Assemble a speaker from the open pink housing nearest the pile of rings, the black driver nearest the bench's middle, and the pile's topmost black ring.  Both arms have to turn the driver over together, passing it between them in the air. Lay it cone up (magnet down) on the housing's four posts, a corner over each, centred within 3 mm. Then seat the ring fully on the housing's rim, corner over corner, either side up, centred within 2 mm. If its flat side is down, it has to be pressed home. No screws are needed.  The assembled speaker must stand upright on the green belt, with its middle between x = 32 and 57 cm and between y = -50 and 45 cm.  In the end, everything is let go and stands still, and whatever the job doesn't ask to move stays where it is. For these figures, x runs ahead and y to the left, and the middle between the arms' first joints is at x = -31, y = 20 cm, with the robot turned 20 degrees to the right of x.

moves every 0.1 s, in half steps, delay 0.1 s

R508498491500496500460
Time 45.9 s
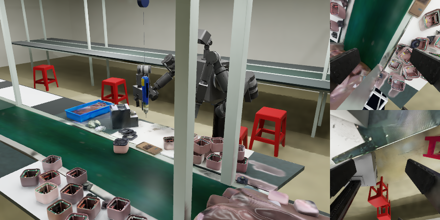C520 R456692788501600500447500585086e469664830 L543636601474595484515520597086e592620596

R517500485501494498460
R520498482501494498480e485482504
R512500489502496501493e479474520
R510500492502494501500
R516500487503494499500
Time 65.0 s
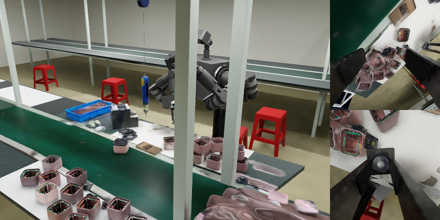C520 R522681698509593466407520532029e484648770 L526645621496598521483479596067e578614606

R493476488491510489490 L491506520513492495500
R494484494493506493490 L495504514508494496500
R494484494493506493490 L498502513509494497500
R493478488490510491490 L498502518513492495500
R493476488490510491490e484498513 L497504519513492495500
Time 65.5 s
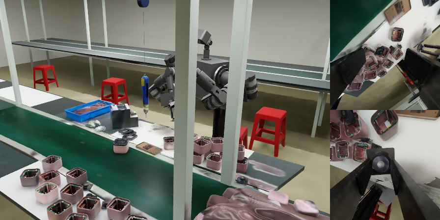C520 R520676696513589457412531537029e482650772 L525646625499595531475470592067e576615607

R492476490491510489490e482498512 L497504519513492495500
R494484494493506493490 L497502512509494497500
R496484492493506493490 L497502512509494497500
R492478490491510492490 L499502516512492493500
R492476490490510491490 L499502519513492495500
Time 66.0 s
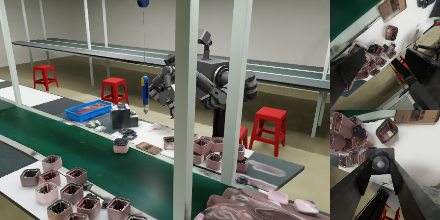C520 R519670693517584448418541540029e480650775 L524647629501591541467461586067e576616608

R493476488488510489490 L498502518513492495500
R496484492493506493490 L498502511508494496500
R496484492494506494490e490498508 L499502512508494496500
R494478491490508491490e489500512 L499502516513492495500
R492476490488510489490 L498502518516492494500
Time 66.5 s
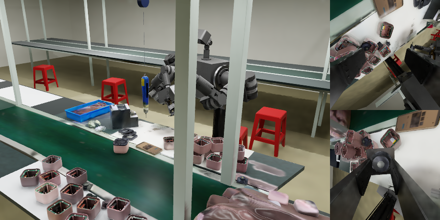C520 R517665690519577440426552542029e479652777 L523647633502586551459454579067e575618609

R492476490491510489490 L498500518514492493500
R493474488491510489490 L500500517513492495500
R493474488490510491490 L500500517513492495500
R492476490490510491490 L499502516514492493500
R492476490490510491490 L499502516514492493500
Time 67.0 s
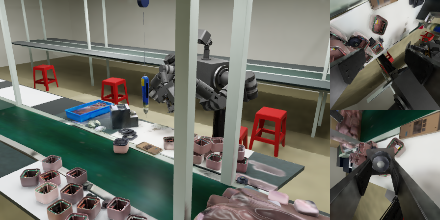C520 R516658687521569431435563543029e478655780 L523647638502578562450447568067e576621609

R496484492493506493490e491500510 L499500512509496497500
R496484492493506493490e491500510 L498500511509496497500
R492478490490508491490 L498500513512492493500
R492476490490510491490 L500500514513492495500
R492474490490510491490 L499500516513492495500
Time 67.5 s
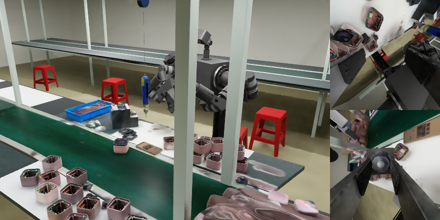C520 R514652685520561423444572542029e478657782 L523648641502570571443442559067e576624609

R497484493493506493490 L499500509509496494500
R496484495493506493490 L499500509511496495500
R494476491490508491490e493502510 L498498513513492495500
R493476488491510489490e492500512 L497498515514492493500
R491476489490510491490 L497500515514494493500
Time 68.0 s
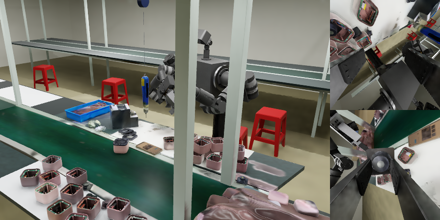C520 R512646683519552417455580540029e479659784 L523647645500562579436439548067e577628610

R492476490490510491490 L498500513514494493500
R492476490491510489490 L498498513514492493500
R493474488488510489490 L497498515516492494500
R493474488488510489490e496504509 L497498515516492494500
R496486495494504494490e484494509 L499500509508496496500
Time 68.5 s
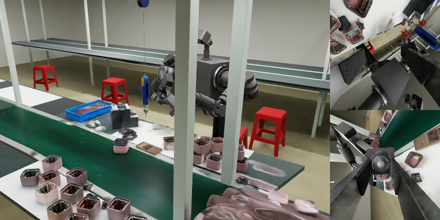C520 R510639680515541410467588535029e481661785 L522647649498550587429438534067e578633611

R493488496495504497490 L497498512514494493500
R496482492493508493490 L495496521525488488500
R498488496494504494490 L493498524529486486500
Re486492507 L493496524532486485500
Re481488507 L497500515518492491500
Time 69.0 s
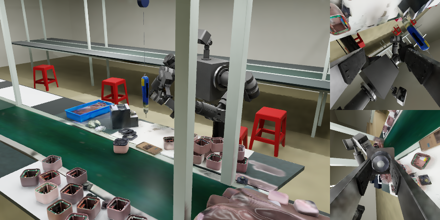C520 R509636678513536408473591531029e480662786 L521646653493532595421441514067e580641613

L495500514517492492500
L490494518525488488500
L495498511517494492500
L495500511516494494500
L493496514521490490500
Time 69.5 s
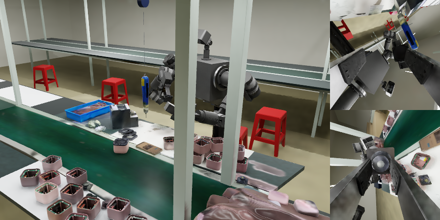C520 R509636678513536408473591531029e478661787 L519646657487515598416446497067e584650616

L495498511518492491500
Re489492502 L495498511517494492500
Re489490502 L494496513518494491500
L495496511517494492500
L497498508513494495500
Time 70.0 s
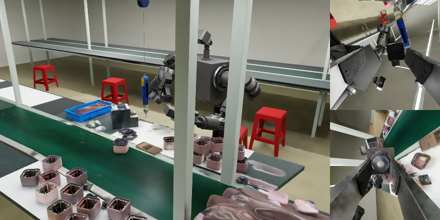C520 R509636678513536408473591531029e477660788 L517645660481499598412456482067e587658621

L496500507512494493500
L494498508514496493500
L496498507513496495500
L496498507511496495500
L496498507511496495500
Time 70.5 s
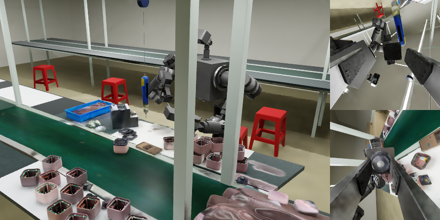C520 R509636678514536408473591531029e477660788 L516644662475488596411463473067e589664625

L498500503507498497500
L499500502505498496500
L498498503508496496500
L497498505508496496500
L497498505507498497500
